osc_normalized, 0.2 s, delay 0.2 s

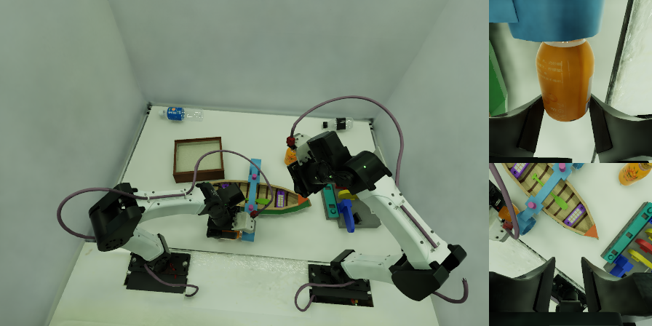R 197 -136 275, 43 37 -83, 65 -76 0, 37. L 126 115 44, -3 -23 -97, -100 5 2, 60. Camera -195 21 944, 56 2 -83, 7 -100 2

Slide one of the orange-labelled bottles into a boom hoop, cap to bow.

[0.000, 0.000, 0.000, 0.000, 0.000, 0.000, 0.15, 0.001, -0.013, 0.001, -0.005, -0.004, 0.006, 0.55]
